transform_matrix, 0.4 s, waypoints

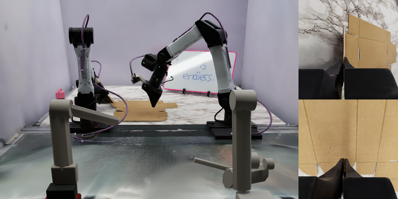R 205 26 52, 1 43 -90, 100 0 2, 0. L 311 251 34, 79 -40 -47, 2 -74 67, 1. Camera -1078 50 461, 96 -1 -29, -1 -100 0
right matrix: -0.012 1.000 0.014 0.205 0.905 0.005 0.426 0.026 0.425 0.017 -0.905 0.052; gripper: 0.000
left matrix: 0.611 0.022 0.791 0.311 0.541 -0.742 -0.396 0.251 0.578 0.670 -0.465 0.034; gripper: 0.001

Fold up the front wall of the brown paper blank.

right matrix: -0.004 1.000 0.005 0.207 0.909 0.002 0.416 0.030 0.416 0.006 -0.909 0.019
left matrix: 0.611 0.023 0.791 0.311 0.541 -0.742 -0.396 0.251 0.578 0.670 -0.465 0.034; gripper: 0.012
